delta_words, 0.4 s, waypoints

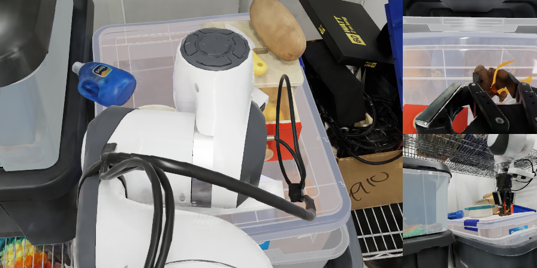R 10 734 453, -1 99 11, -99 0 -15, 44. Camera 1009, 0 79 61, 100 0 0

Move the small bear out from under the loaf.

R right 2 up 1 near 4 tipaway 0 close 2
